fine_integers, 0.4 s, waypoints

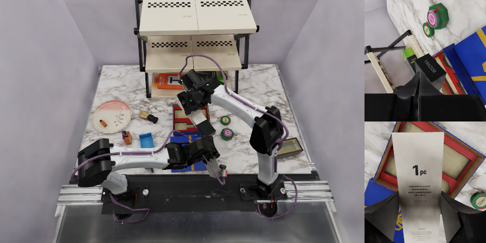R 354 3 136, 41 25 -88, 52 -86 0, 55. L 186 -73 156, 48 -68 -55, -29 47 -83, 0. Camera -179 54 929, 51 -1 -86, -1 -100 0
35370,289,13633,-28117,-7834,-7219,5545,18579,-7294,15635,-7249,24247,-12879,0

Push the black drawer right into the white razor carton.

35682,610,14670,-28059,-7741,-7551,4202,19934,-9534,13784,-7177,23553,-13635,0
